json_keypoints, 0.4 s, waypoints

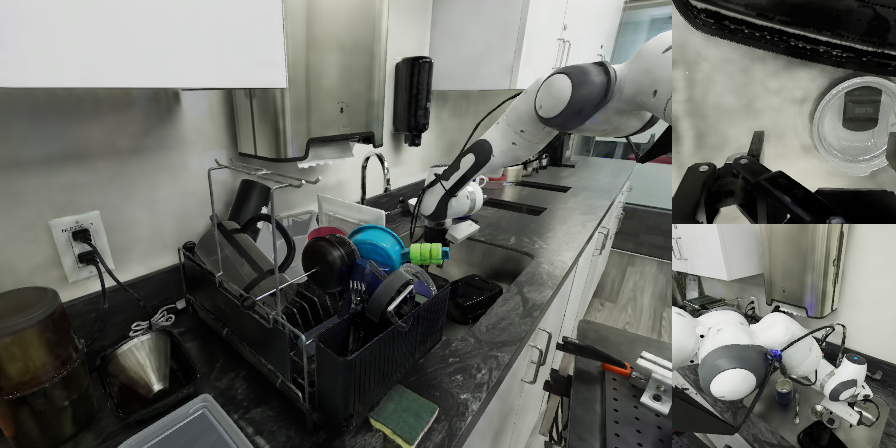R 576 -414 -91, 0 0 -100, 18 98 0, 84. Camera 245 566 448, 55 -76 -35, -81 -58 -1
{"arm": {"points": [575.8, -413.8, 28.8, 566.4, -464.8, -91.2, 585.4, -362.6, -91.2]}}

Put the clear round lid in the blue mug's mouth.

{"arm": {"points": [576.6, -415.9, 27.4, 567.7, -466.6, -92.8, 586.0, -364.2, -92.4]}}
